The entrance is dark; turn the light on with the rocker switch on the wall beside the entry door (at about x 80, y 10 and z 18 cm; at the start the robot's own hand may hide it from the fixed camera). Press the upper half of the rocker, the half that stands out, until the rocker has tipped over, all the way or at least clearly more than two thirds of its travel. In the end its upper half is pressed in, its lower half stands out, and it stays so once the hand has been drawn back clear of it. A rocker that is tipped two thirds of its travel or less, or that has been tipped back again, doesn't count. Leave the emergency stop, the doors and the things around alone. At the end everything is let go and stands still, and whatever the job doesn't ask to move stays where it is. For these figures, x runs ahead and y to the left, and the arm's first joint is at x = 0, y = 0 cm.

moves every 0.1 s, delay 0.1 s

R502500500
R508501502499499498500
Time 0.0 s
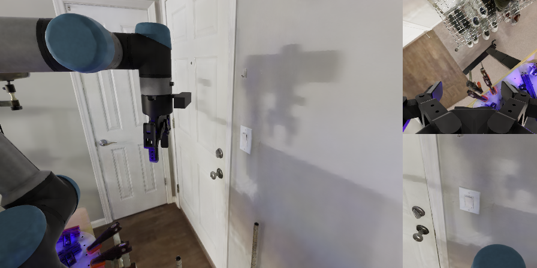C520 R470565373496600499489498401085

R516501504499498496500
R526502507498497494500
R534503509498497493500
R542505512497496491500
R548505516496495489500
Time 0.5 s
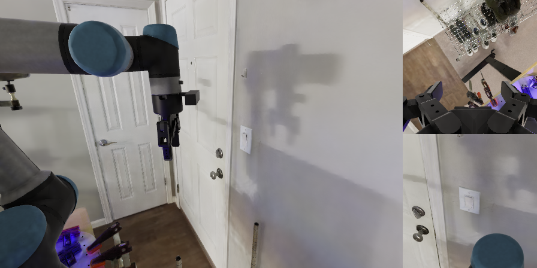C520 R480565375504600497492497400085

R553506520496495487500
R556506525496495486500
R558508529497495485500
R559508534497495484500
R559510538497495483500
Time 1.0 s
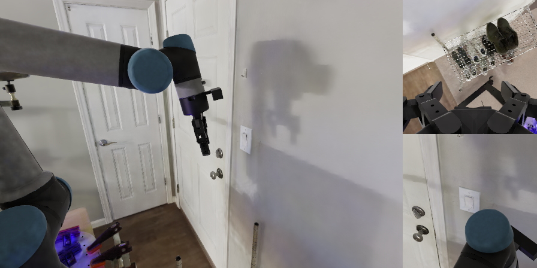C520 R505568385526596492499492400085

R557510542497495482500
R554512545498495482500
R550513548499496481500
R544514550500496481500
R538515551500497481500
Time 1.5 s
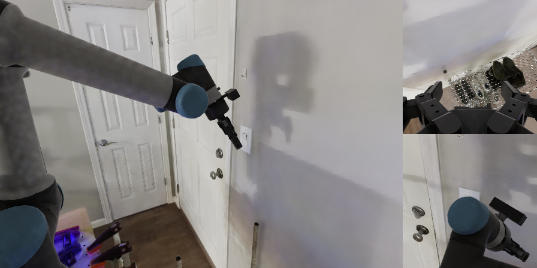C520 R530572405553585493503489401085

R531517551501497482500
R525518550502498483500
R518519548503498484500
R512519545503498484500
R507519542503499485500
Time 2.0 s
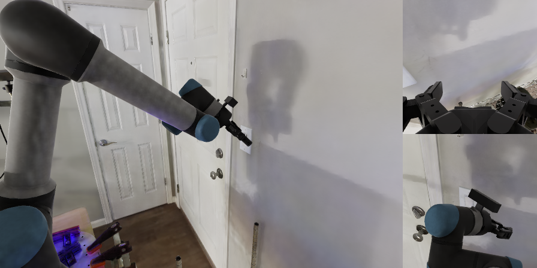C520 R542578427575566497504491400085

R502520538504499486500
R498519534504500488500
R495519528504499489500
R494517524504500491500
R493516519503500492500
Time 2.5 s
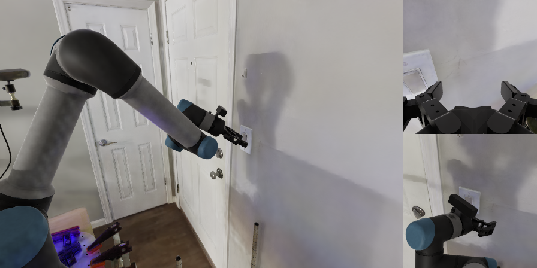C520 R543586443587549502504497400085

R493514515503500494500
R494511511502500496500
R496508506
R498505503
R499503500
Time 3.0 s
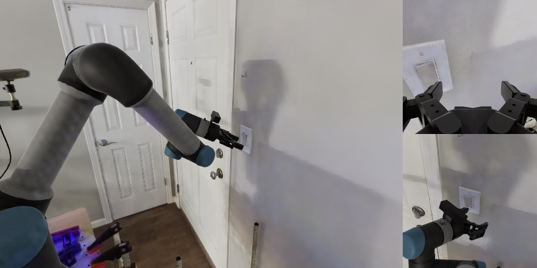C520 R541590449590543504504500400085

R499503500
R499503500
R499503500
R499502500
R499502500
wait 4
R504500504
R509500508
R512499511
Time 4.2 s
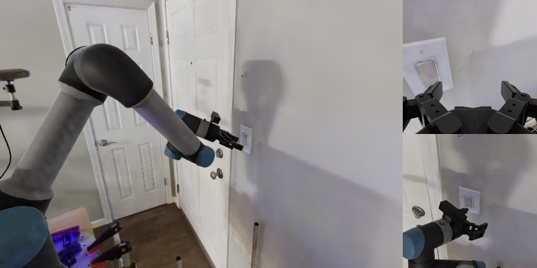C520 R541590449590543504504500400085

R513499512
R513498512
R513498511
R511498509
R511498507
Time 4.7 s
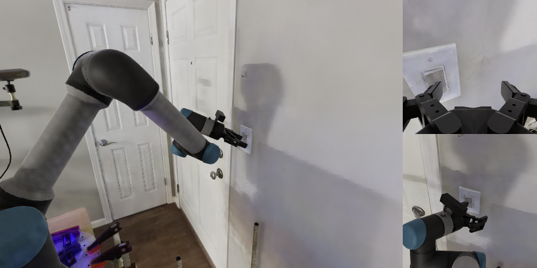C520 R546590454590543503504500400085

R510499505
R509499503
R506499501
R503498500
R497497497
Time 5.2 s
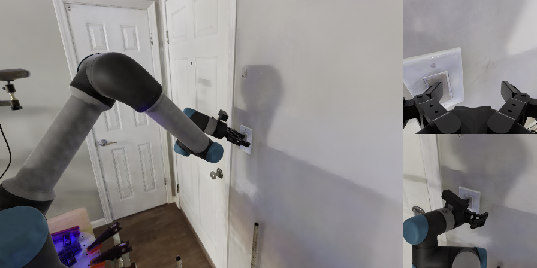C520 R549590456590543504504500400085

R492495495
R488493493
R487492493
R486491492
R487491493
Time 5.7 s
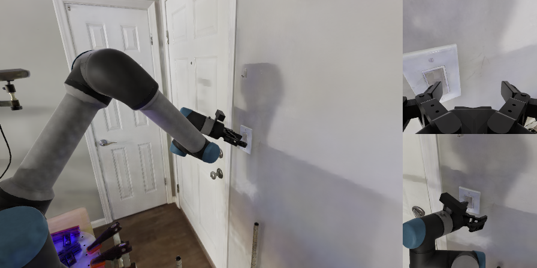C520 R545590454590543503504499400085

R488489494
R489487495
R488485494
R488485494
R488486494
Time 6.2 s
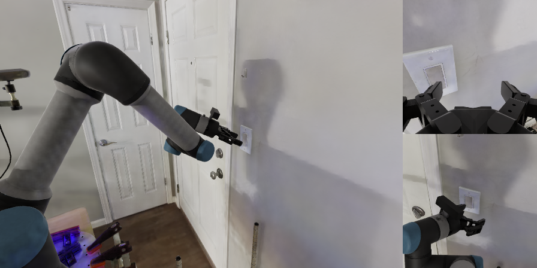C520 R539586451590543503504500400085

R488486494
R488486494
R488485493
R492489496
R496492498
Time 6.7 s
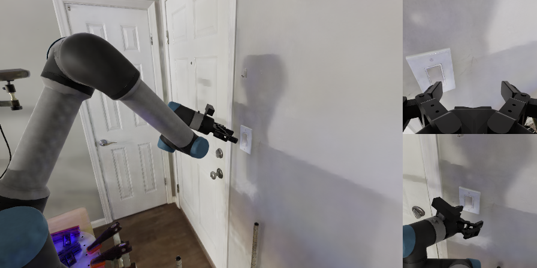C520 R534582448590543503504500400085

R499496500
R500496500
R500496500
R500496500
R500497500
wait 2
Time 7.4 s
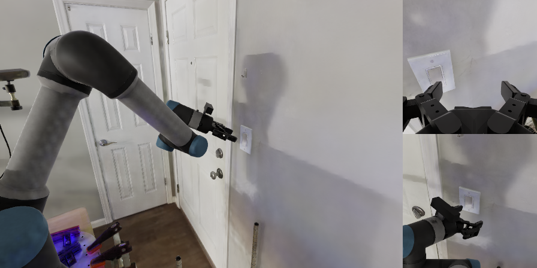C520 R533581448590543503504500400085

hold
hold
hold
hold
hold
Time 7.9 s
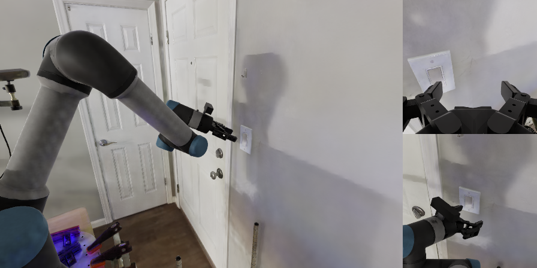C520 R533581448590543504504500400085

hold
hold
hold
hold
hold
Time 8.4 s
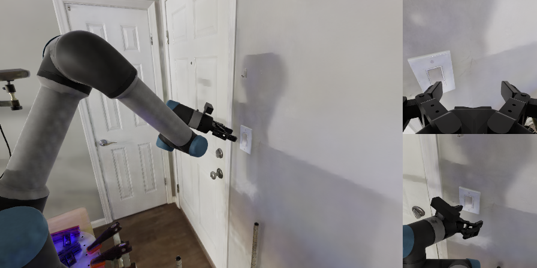C520 R533581448590543504504500400085

done
